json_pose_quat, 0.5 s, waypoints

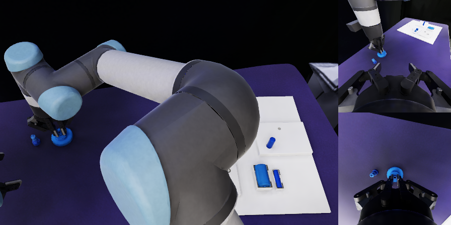R 556 277 43, -1 1 -100, 17 -98 -1, 11. L 397 363 138, 39 -66 -64, -86 -51 0, 85. Camera 7 61 803, 58 -11 -81, -19 -98 0
{"right": {"position": [0.556, 0.277, 0.043], "rotation": [0.006, -0.996, -0.087, 0.004], "gripper": 0.011}, "left": {"position": [0.397, 0.363, 0.138], "rotation": [0.209, 0.786, -0.452, 0.367], "gripper": 0.085}}

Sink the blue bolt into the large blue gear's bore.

{"right": {"position": [0.553, 0.279, 0.041], "rotation": [0.006, -0.996, -0.087, 0.005], "gripper": 0.001}, "left": {"rotation": [0.211, 0.785, -0.452, 0.367]}}
